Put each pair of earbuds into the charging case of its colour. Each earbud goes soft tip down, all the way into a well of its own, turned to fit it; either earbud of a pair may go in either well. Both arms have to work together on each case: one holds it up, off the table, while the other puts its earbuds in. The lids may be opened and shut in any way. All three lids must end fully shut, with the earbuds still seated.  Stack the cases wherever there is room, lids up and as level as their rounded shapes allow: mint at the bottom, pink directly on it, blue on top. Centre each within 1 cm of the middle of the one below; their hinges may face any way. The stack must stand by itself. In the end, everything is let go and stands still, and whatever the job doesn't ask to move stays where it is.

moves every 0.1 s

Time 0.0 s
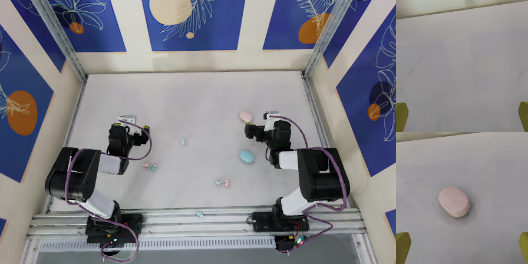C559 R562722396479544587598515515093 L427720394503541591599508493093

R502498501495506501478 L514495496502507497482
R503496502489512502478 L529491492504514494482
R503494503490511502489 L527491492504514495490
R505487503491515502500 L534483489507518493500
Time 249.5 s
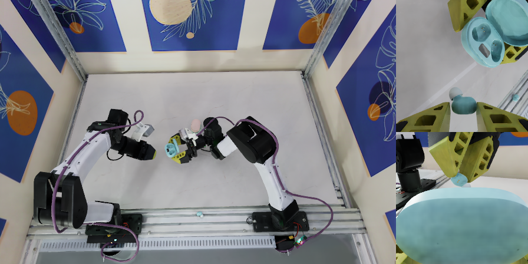C559 R468719359407503464464502593058 L455710353561579505574445461020

L512474494471484494500
L512476495471485494500
L513477496471485494500
L512479495471486495500
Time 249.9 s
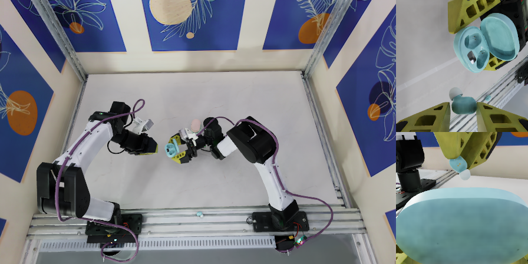C559 R468719359407503464464502593058 L458706354563578496577437487020

L512480495470486495500
L512482495470487496500
L512483495470487496500
L511484494470487497500
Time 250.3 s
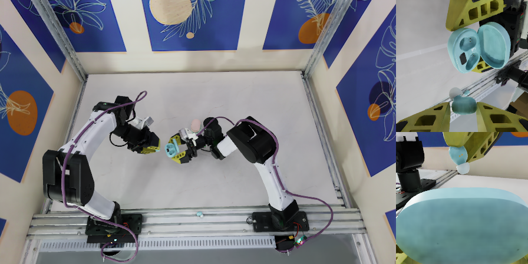C559 R468719359407503464464502593058 L460703355565575486576436512020

L510485494469487498500
L510486494470488499500
L510488494470489499500
L512492494474491499500
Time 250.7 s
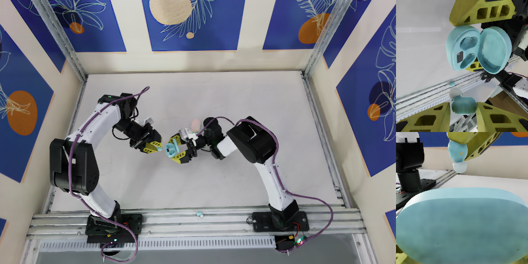C559 R468719359407503464464502593058 L462703356566571477574442535020

L513496495477492499500
L512495496483494499500
L511495497487496498500
L510495499491497498500
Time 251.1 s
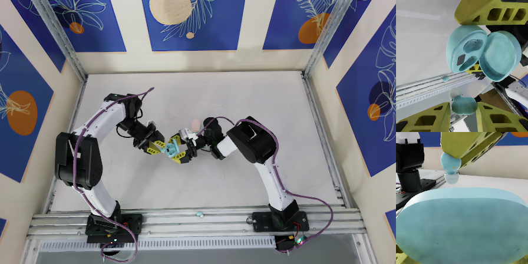C559 R468719359407503464464502593058 L464705355567569471573448545020

L510496500493498497500
L510498501494498497500
L510499503495498497500
L510501504496499497500
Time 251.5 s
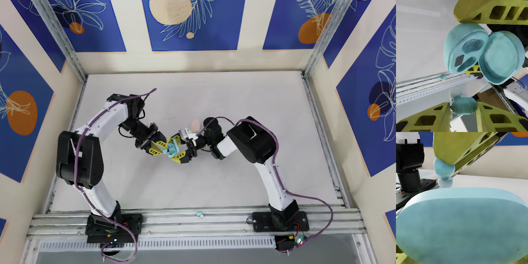C559 R468719359407503464464502593058 L466705355567568470573450547020

L509500504497499497500
L507499503497499496500
L505497503497499496500
L504497502497499496500
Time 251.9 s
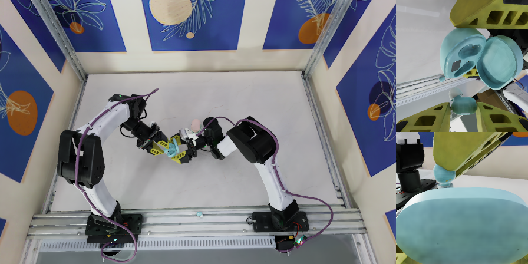C559 R468719359407503464464502593058 L467706355567568470572450547020

L504497501497499497500
L504497501497499497500
L503497501497499497500
L502497501
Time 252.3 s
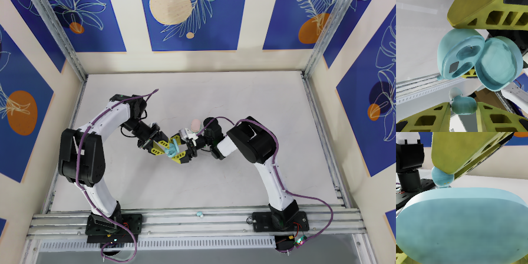C559 R468719359407503464464502593058 L468706355568566469571450549020

L501496501
L500496501
L499497500
L499498499
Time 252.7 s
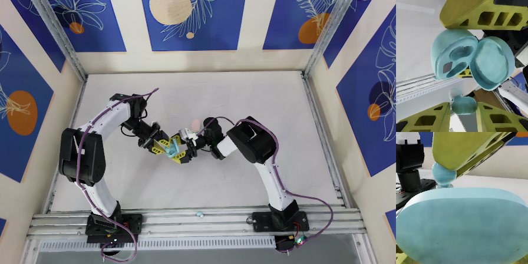C559 R468719359407503464464502593058 L469705356569565469570448549020

L499499498
L499499498
L499500497
L499500498
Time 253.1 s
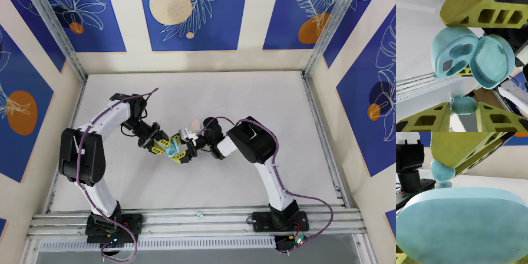C559 R468719359407503464464502593058 L468705356569565469570449549020

hold
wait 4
L502505500
L504508501
L505510502
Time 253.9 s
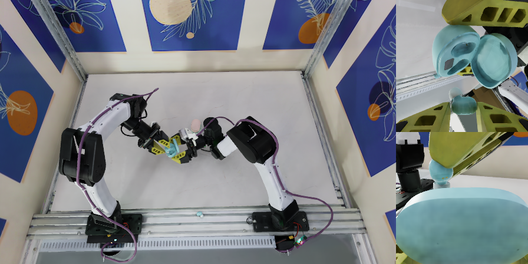C559 R468719359407503464464502593058 L468705356569565468570450550020

L506512502
L507514502
L507514502501500500500
L506515502
